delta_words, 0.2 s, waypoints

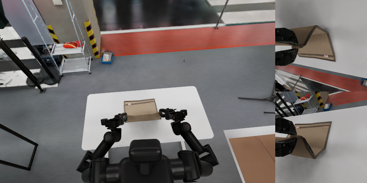R 175 1204 605, -41 76 50, 10 59 -80, 9. L -112 1198 571, 33 74 59, -10 -60 80, 9. Camera 1392, -1 82 57, 100 1 0

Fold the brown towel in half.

R right 4 up 12 near 34 tipaway 3 close 9 L right 6 up 6 near 38 tipaway 2 close 9
